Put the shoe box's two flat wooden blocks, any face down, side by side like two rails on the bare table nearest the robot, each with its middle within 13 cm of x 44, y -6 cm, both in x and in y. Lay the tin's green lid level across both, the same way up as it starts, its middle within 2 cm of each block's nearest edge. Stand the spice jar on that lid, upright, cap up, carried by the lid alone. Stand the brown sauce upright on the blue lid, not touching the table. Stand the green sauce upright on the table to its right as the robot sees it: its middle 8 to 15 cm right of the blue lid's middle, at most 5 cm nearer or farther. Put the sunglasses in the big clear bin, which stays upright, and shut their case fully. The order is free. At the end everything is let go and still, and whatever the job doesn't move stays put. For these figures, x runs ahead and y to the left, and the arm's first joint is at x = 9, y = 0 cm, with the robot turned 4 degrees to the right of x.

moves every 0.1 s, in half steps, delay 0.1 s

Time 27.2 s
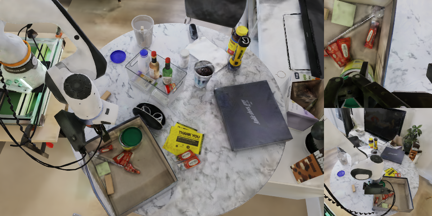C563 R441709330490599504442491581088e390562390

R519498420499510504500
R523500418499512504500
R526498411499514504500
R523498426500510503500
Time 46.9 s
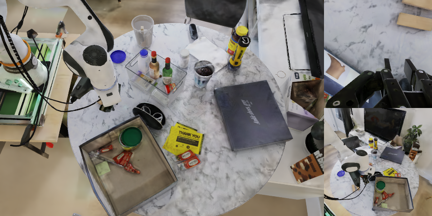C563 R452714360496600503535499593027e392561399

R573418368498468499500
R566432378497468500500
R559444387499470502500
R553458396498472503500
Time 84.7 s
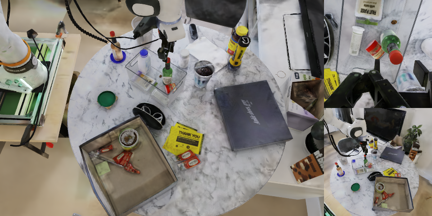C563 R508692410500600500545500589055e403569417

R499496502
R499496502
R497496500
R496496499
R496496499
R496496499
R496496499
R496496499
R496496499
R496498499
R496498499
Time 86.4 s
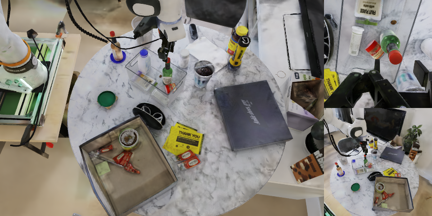C563 R508691410500600500545500589055e403569417

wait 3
R503516502
R503530502
R505546503
R509556504
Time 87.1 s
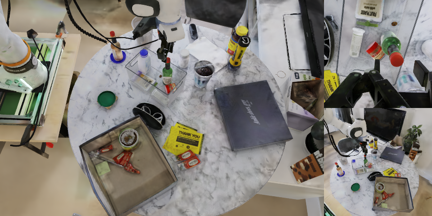C563 R507693410499600500545500589055e403570417

R512562504
R514562500
R514556500
R514552498
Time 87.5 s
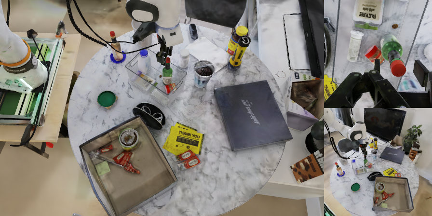C563 R507699411499600500545501589055e406572418

R514538498
R514526498
R514518500
R514514500
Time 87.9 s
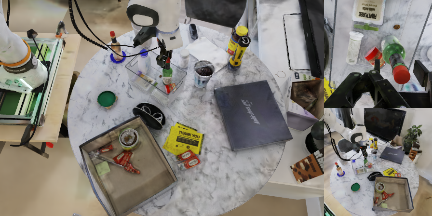C563 R507703411499600500545501589055e407573419

R512512501501498498460
R510508500500500500460
R510506500500500500460
R509502501500500500460
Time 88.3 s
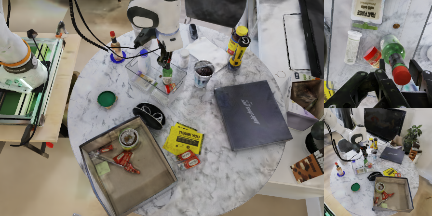C563 R507704411500600500545500589032e408574419

R506498502500500500468
R503498500500500500478
R500498500500500500478
R500498500500500500478
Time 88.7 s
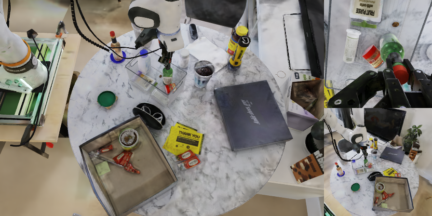C563 R508704411500600500545500589022e408574419

R494486498
R491472496
R487454494
R482436490
R480412486
R476396486
R475382487
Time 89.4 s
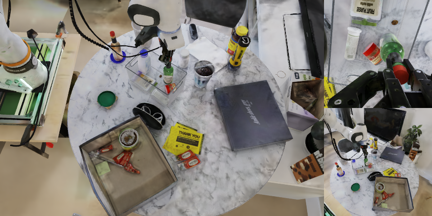C563 R509698410501600501545499589022e406572417

R472376491
R472374495
R475374497
R477390498496504502490
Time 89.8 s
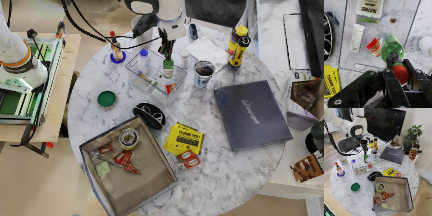C563 R508680409501600502543497590022e399566414

R478404497496504502490
R479436495495504504490
R477460494493504503490
R480478494493504503490
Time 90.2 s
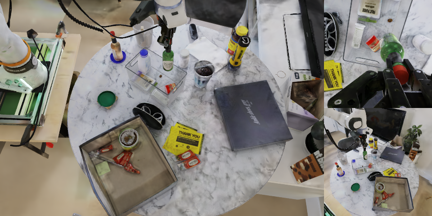C563 R508672409501600503543497590022e395563413

R480484494493504503490
R482486495493504503490
R481486492493504503490
R483486496496504502490
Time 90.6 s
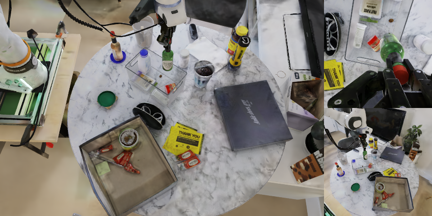C563 R507672409500600500544500590022e394563413

R487488498
R488492499
R491496499
R496500499
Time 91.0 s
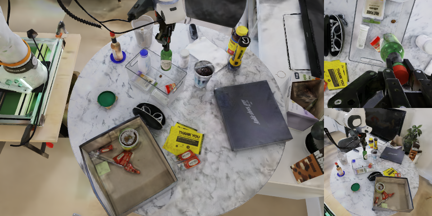C563 R506670409500600500545500589022e393562412

R497504500
hold
R502504501
R504502501
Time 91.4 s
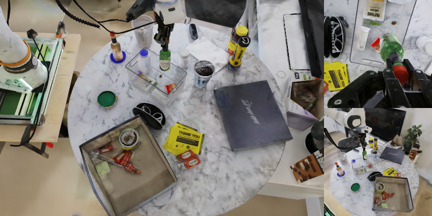C563 R505670409500600500545500589022e393562412

R506500502
R506500502
R506500502
R506500499
R506500499
R506500499
R506500499
R504500501
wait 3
R491480503
R479460505
R449458513
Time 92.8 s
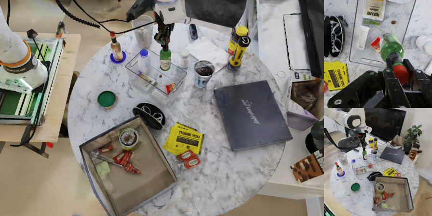C563 R506669409501600500544500590022e391561412

R419460519
R391472524
R397482521
R392488522
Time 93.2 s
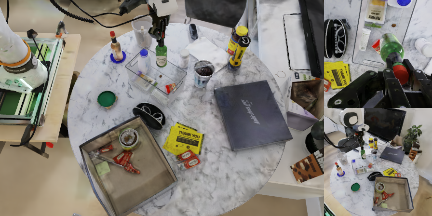C563 R497665411501600499544501590022e384558408

R392490522
R385490525
R404492523
R402490525
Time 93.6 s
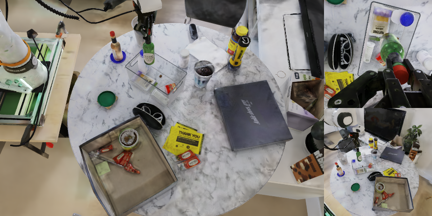C563 R483663414499600499544501590022e372554402

R400490525
R391490527
R406490523
R404494523
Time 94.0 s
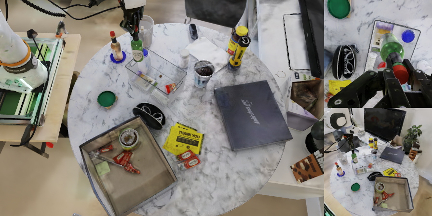C563 R473663417499600499544501590022e363553397

R400498521
R392502522
R410502518
R415520514
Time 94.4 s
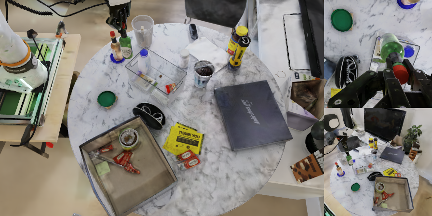C563 R460663420499600500544501590022e354553392

R420538510
R427550507
R439570507
R454582502
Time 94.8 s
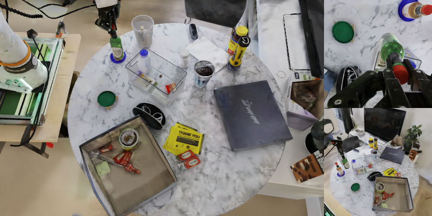C563 R451669423499600500544500590022e348554389

R467578499
R479584495
R490592493
R499586492
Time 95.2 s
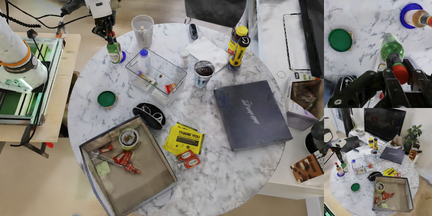C563 R447680424501600501543498590022e350553390

R500592490
R501590488
R500584490
R500564493
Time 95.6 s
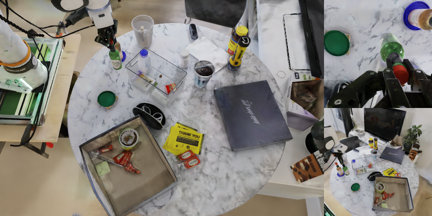C563 R447692423501600500544499590022e358553395

R499554494
R497546498
R496540499
R496534499
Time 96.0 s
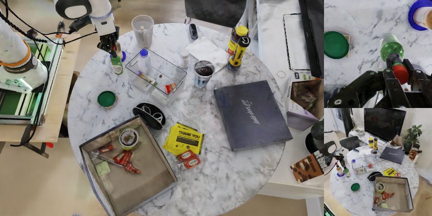C563 R447698423501600499544500590022e365553399

R493530500
R493528500
R493528500
R491528499
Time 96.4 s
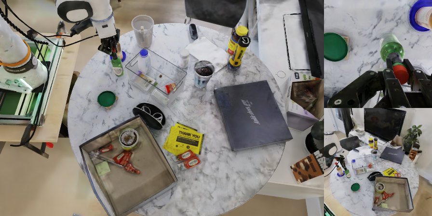C563 R447701423501600499545500589022e368553401

R492528497
R492522497
R494516498
R494512498
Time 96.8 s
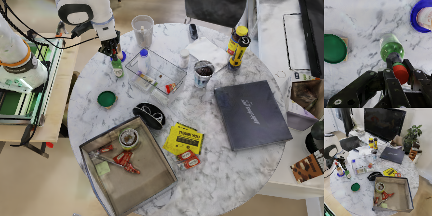C563 R447704423501600499545501589022e370553403

R494508498
R494506498
R494506498
R494506498
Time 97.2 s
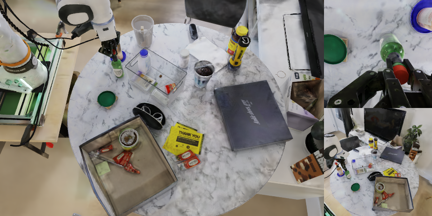C563 R447704423501600499545500589022e371554403

R496506499
R497504500
hold
hold
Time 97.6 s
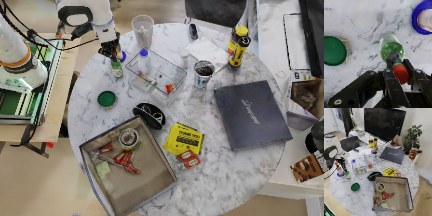C563 R446705422500600500545500590022e371554403

hold
hold
R500498500500500500528
R500498500500500500528
R500498500500500500528
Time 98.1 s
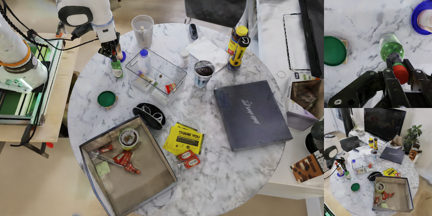C563 R446705423500600500544500590036e371554403

R498500499500500500519
R498480499500500500509
R498462499
R500432497496494499500
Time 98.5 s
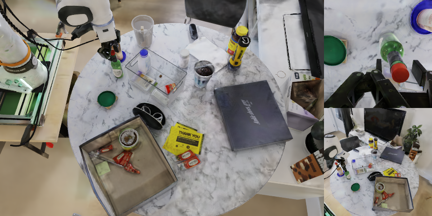C563 R447704423501600501544499590050e369553402

R499406494491486499500
R528418481488482496506
R554440467487480494506
R575468455485478494500
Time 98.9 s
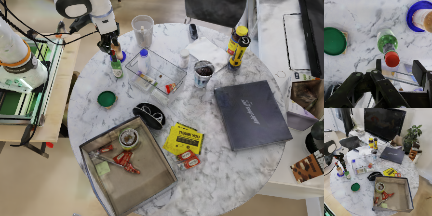C563 R451692423505600499535499594056e363553398

R559490458485484497500
R566508454483484500500
R573520451483482500500
R589524445481478499500
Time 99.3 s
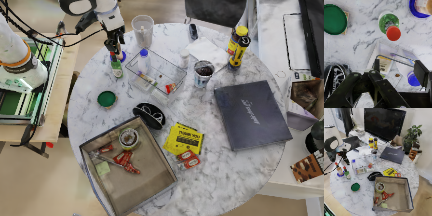C563 R458691420507600497529501596056e366553399

R580524451484482499500
R586528453482482497500
R591528454483480496500
R599528452483478496500
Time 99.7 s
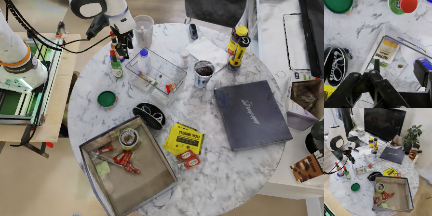C563 R471693414510599492519506598056e375555404

R583526458485482497500
R586528457487484498500
R589530460487482498500
R599530456488480496500
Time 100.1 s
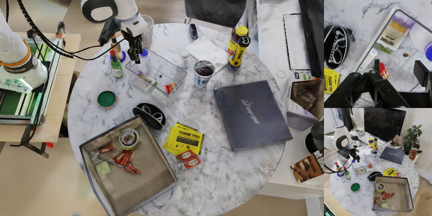C563 R480695409513598488511510599056e382557408

R584528463490484498500
R587530463490484498500
R588530464488482496500
R597530463488480496500
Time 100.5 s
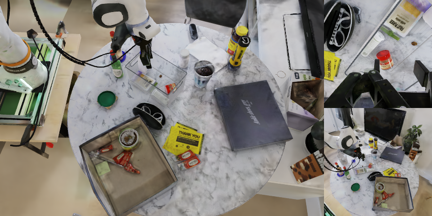C563 R492697404517597485503515599056e391561411

R581530471490484498500
R583538472490482498500
R587546473490480498500
R584548473490480498500
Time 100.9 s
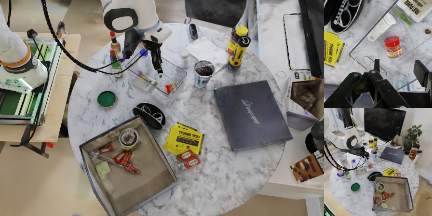C563 R503699399521596482494520598056e398566414

R568570479490480498500
R548584487492480497500
R529582496494482498500
R519580501496488499500
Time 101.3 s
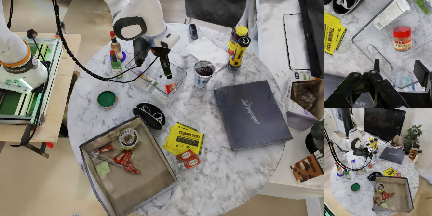C563 R510708396525595479485525596056e407572416

R513568502497492500500
R512558504
R509548504
R508542503
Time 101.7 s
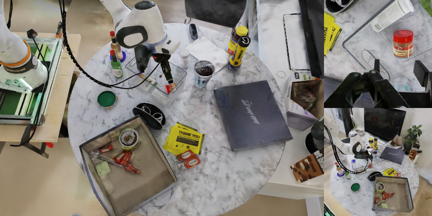C563 R511714396526594479483526595056e411576418

R508538503
R508536503
R508536503
R505538503
